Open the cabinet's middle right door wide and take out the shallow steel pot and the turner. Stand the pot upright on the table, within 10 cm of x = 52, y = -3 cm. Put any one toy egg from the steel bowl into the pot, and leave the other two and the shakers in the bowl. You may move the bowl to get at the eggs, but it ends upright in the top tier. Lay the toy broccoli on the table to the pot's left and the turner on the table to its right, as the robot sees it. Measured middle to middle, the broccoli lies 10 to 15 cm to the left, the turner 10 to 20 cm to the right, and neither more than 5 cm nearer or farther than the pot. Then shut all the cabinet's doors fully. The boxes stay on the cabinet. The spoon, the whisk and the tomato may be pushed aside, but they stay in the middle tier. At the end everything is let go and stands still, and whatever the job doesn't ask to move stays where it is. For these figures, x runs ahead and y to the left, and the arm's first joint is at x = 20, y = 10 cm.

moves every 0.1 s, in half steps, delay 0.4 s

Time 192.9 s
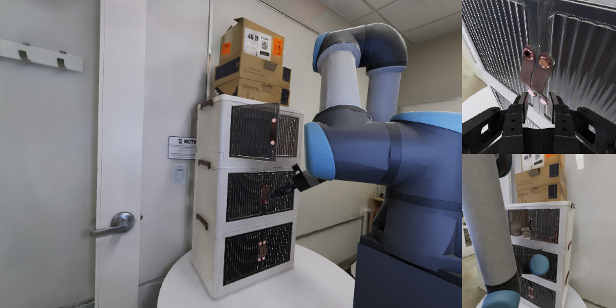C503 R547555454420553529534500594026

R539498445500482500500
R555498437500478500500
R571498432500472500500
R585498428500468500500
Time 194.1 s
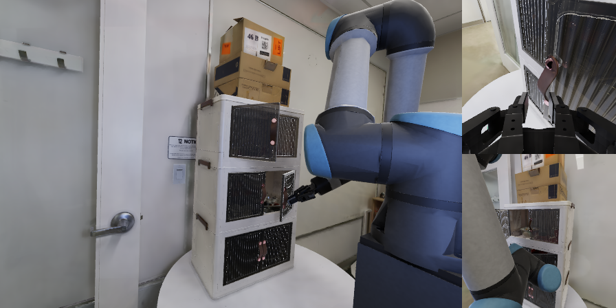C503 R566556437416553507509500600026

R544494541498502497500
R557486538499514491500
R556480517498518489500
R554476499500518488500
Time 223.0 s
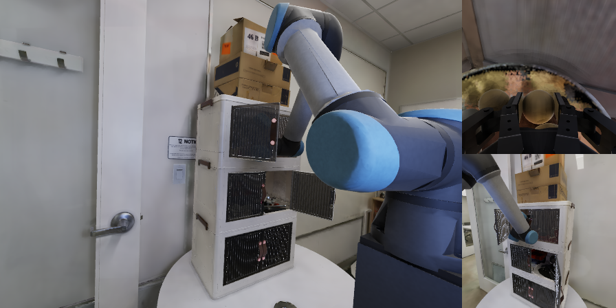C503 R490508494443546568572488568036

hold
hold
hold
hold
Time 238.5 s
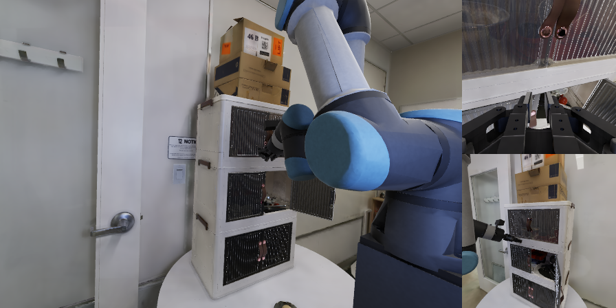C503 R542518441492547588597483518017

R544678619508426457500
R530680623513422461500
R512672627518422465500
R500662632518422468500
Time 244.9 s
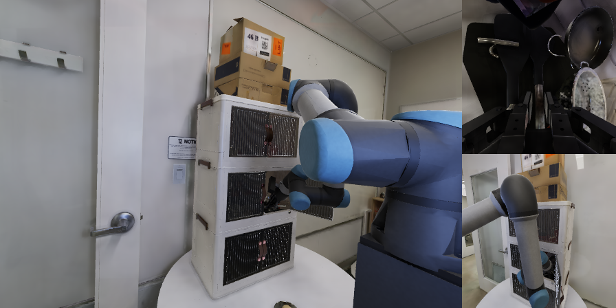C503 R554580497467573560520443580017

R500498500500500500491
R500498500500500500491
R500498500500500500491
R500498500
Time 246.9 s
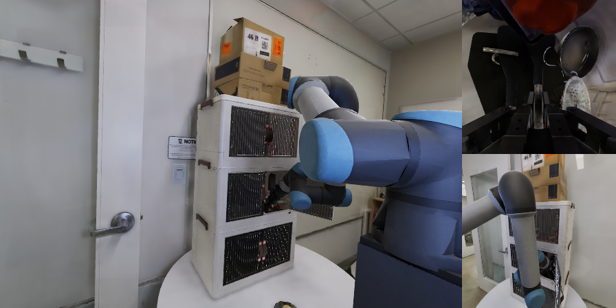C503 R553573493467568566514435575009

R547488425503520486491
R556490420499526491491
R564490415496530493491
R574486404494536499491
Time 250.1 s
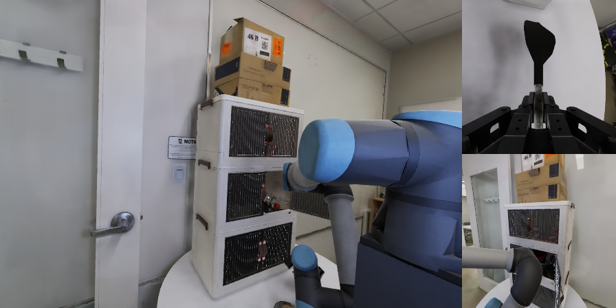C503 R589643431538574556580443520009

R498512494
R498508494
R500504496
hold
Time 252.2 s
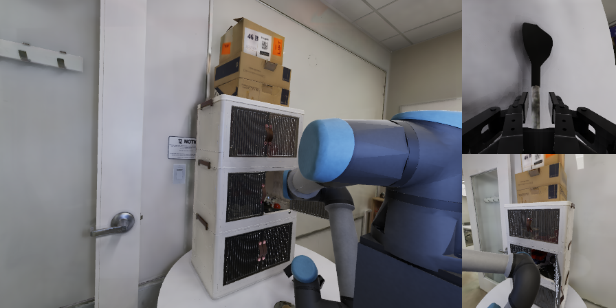C503 R589648430538574556580444520026

R491486486501500497500
R483472473
R475434471496502500500
R467398474490504504500
R467358497481502512500
R471326521473498517500
R477304538467490523500
R481292549464482525500
R485286552463474528500
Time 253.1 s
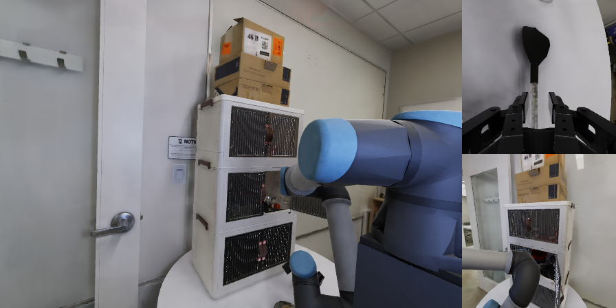C503 R586640427538575554581445521026

R490282551463468528500
R492282548466462529500
R494284544469460526500
R497282540474456526500
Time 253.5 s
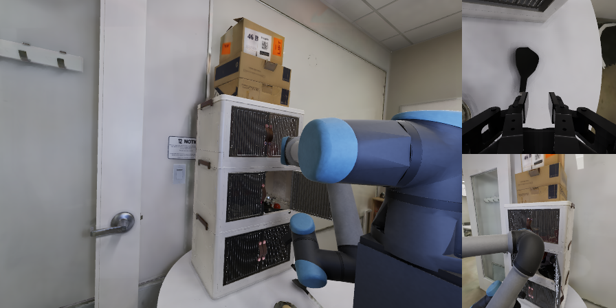C503 R584616433528585545584456531026

R500282538477452527500
R503278536478450526500
R507276533480448524500
R511272533482446523500
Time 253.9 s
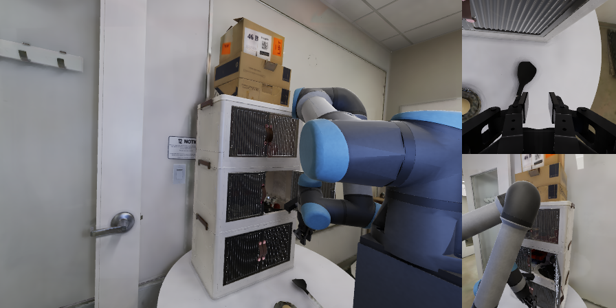C503 R583590440512593535582471550026

R517270534483444525500
R527270540483444525500
R538270545483442525500
R556282559484442527500
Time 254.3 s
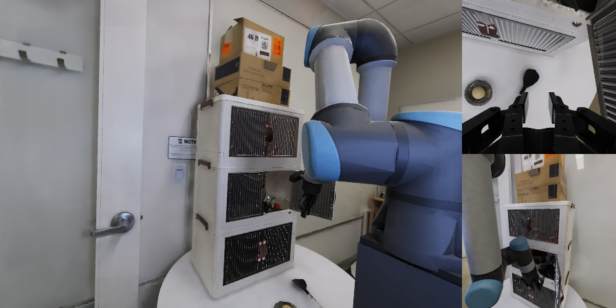C503 R584564445495596527572484568026

R572294570484442527500
R590336587482444528500
R604374598482446528500
R609436602481448526500
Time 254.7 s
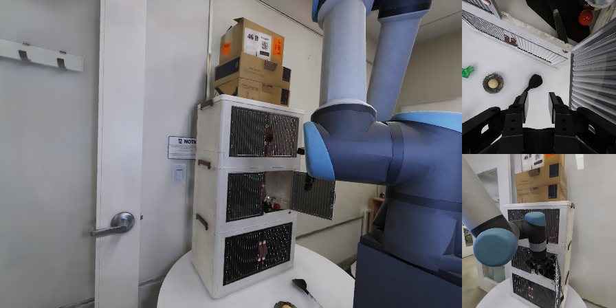C503 R587538451480597517554496584026

R612488602480450524500
R596546586479452523500
R584588570478454521500
R562608550479462520500
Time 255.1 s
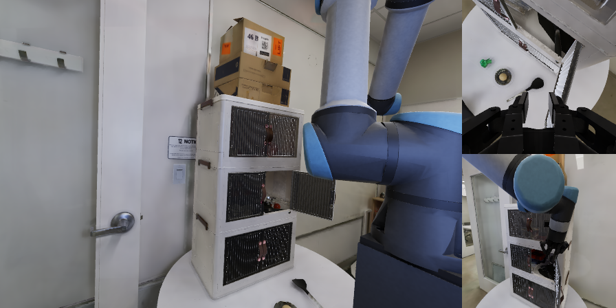C503 R598519461467594504533508594026

R547616534480466517500
R525604510482474513500
R511592491484478512500
R488560458490486506500
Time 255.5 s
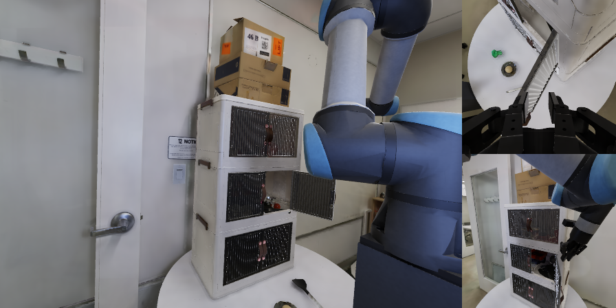C503 R610524472460591489513518598026

R471532431492492503500
R447514401492498503500
R431504378492502503500
R402500375494510509500
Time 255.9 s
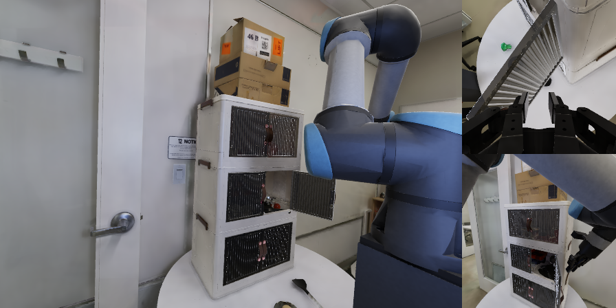C503 R612535473457587478501525597026

R378500378497516514500
R354502400501526521500
R336504419506534525500
R327508450510544531500
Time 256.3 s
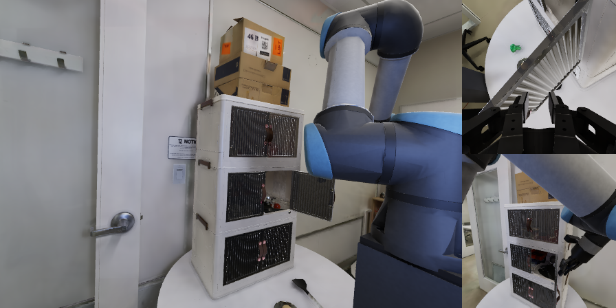C503 R606537461456586475500528596026

R326508475516554537500
R334510503523562540500
R343510521528568544500
R363510537532568544500
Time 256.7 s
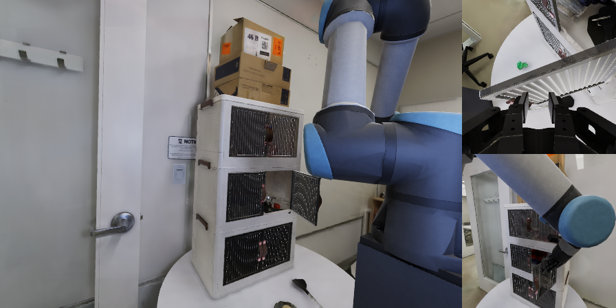C503 R589537449446582482509527596026

R379508548536568541500
R404506546531558535500
R423506543528550530500
R443504533524538523500
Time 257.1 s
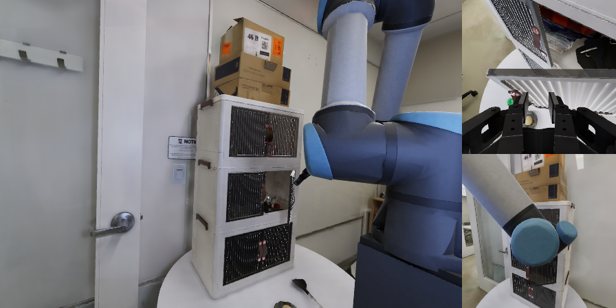C503 R569539450432573506530520593026

R457504525518528517500
R468504517513520513500
R475506513511514510500
R480506510507510507500
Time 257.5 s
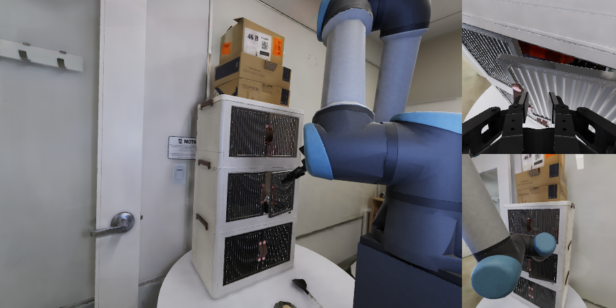C503 R559540457428560533550513586026

R484506508506508506500
R488506503502506503500
R491506501
R492506498
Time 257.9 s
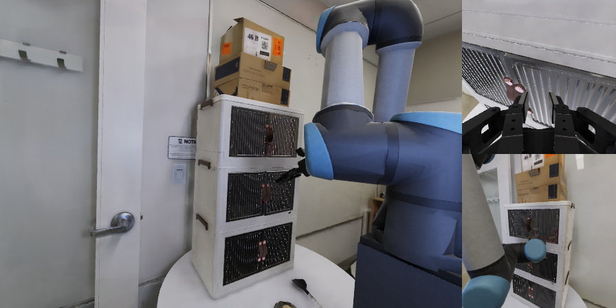C503 R556540459428555543557511582026

R492504498
R493504497
R493504497
R493504497
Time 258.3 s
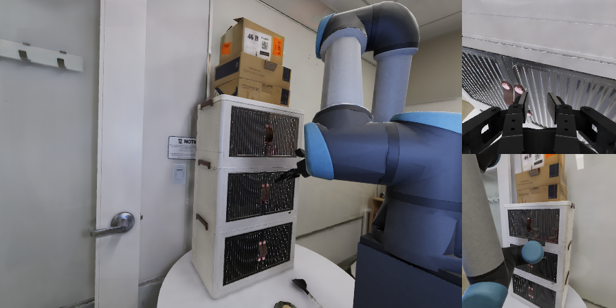C503 R555540460429553546559510580026

R493504497
R503502486499500503500
R512500474
R526500451497498495500
R538500433491498486500
R544502420481496467500
R547506409471496450500
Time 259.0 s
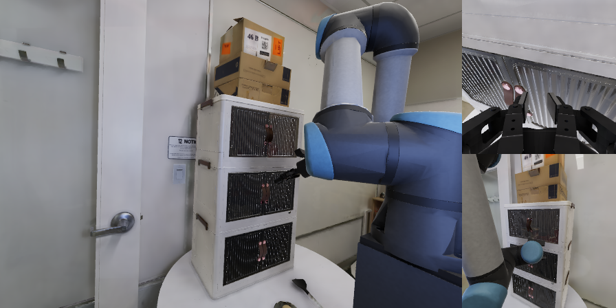C503 R555540459429553546559510580026

R544508409463494434500
R541508408457494423500
R537504416458494422500
R534500422460496426500
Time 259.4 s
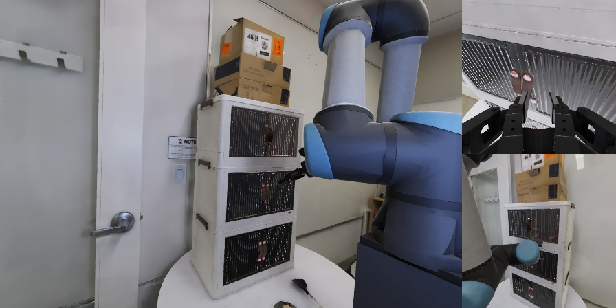C503 R559540451433561542559509580026

R528496433467498436500
R526494444470498445500
R520494457478500457500
R515496467483500468500
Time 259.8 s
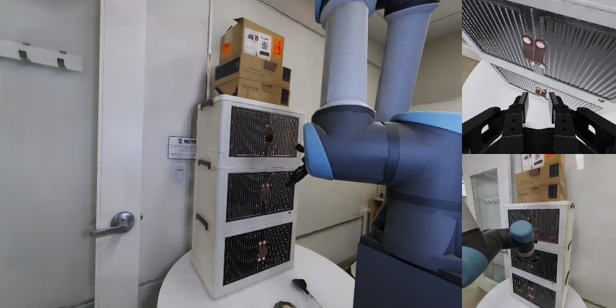C503 R564541441454584528559505581026

R509496480489500479500
R505498490494500487500
R501498494496500493500
hold
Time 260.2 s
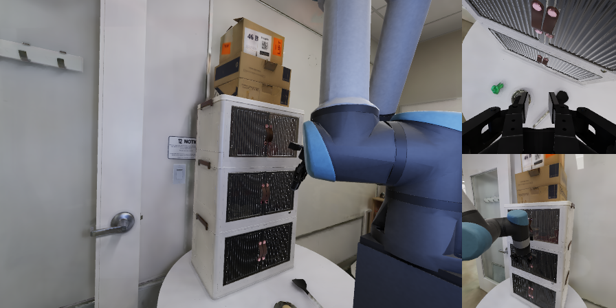C503 R567540434474595518559501581026

hold
hold
hold
hold
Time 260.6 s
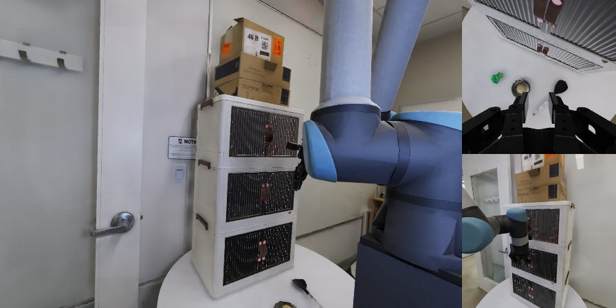C503 R568540433479597515559500581026

hold
hold
hold
hold
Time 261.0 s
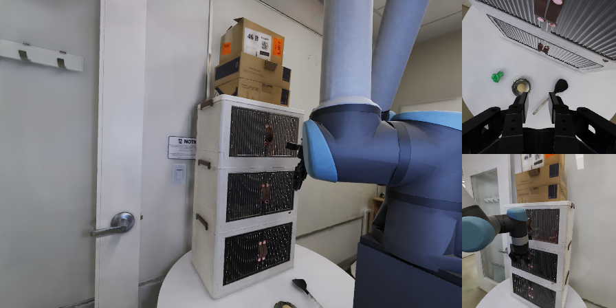C503 R568540433480597515559500581026

hold
hold
hold
hold
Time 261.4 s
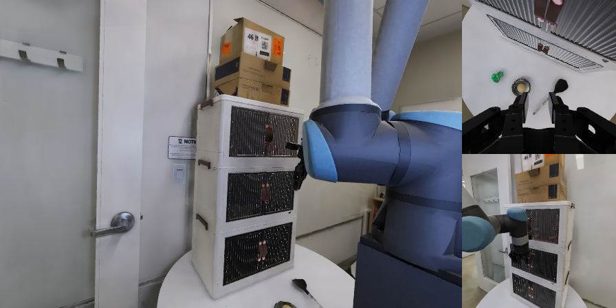C503 R568540433479597515559500581026

hold
hold
hold
hold
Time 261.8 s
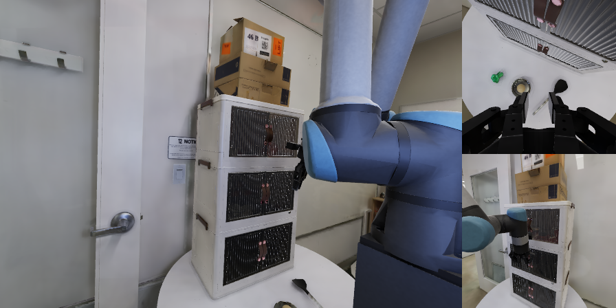C503 R568540433479597515559500581026

done
